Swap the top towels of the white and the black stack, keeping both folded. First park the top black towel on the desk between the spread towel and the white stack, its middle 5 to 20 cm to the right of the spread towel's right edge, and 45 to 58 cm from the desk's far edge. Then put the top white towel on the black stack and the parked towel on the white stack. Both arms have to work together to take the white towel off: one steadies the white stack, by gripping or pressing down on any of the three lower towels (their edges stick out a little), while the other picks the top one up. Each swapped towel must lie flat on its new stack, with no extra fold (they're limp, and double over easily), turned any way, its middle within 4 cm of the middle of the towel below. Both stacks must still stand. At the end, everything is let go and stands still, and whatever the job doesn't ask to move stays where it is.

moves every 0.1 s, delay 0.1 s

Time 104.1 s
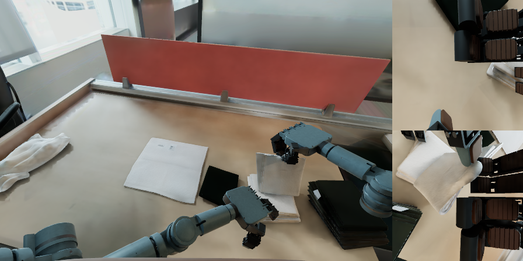C541 R575625357500599489502489401004e648590262 L543658309484597481562525575123e437609264 E500539

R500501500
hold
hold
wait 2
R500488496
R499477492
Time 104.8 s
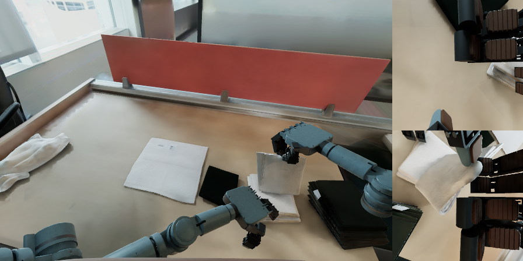C541 R574623356500599489502489401004e649587262 L543658309484597481562525575123e437609264 E500539

R500471491
R500469490
R503468488
R506469486
R516478483e512494478 L494493493
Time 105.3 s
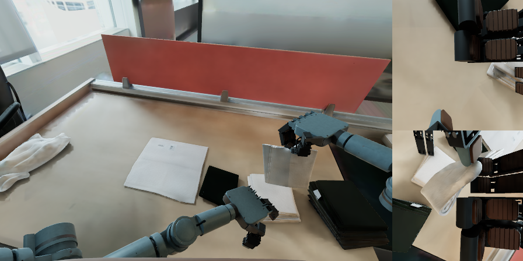C541 R575607350500599489502489401004e655577258 L543658309484597481562525575123e437611261 E500539

R526486480e514499467 L487486485
R532497477 L471487491e493525459
R538501477 L461490497499498503500e486521470
R541504477 L458490505
R541505477499502499500 L455488510500502500500
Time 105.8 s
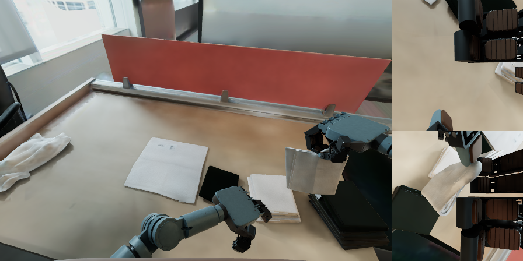C541 R593603338499600490502490401004e661573239 L530650305483597481562526574123e431619251 E500539

R541506477 L447488514
R540506476 L441489516500502501500
R540509476 L439488518501503501500
R539508475 L439488519e465508510
R535506477 L441488518500502500500e469505509
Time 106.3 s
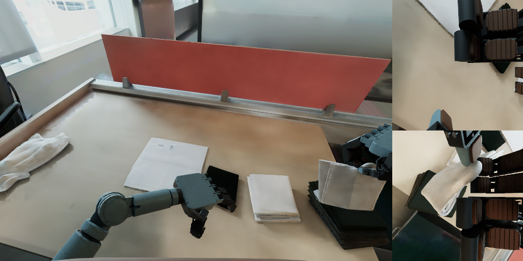C541 R616604324500599490501490401004e661573216 L496642314482596481566526570124e410625257 E500539

R534506479 L443487516
R525504484 L451489515500501501500
R518503489 L459492513501501501500
R509502495 L471494509
R502501499 L480496506500501500500
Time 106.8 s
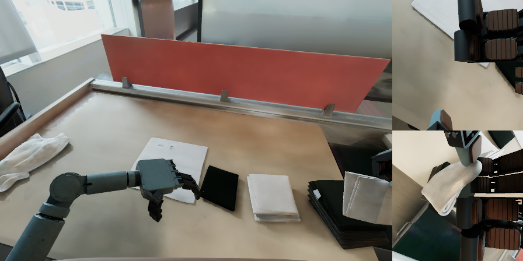C541 R626606318500599489500489401004e659574207 L474638320481596481567527569124e398626261 E500539

L490498503
L498500501e503501499
Le505501498
hold
hold
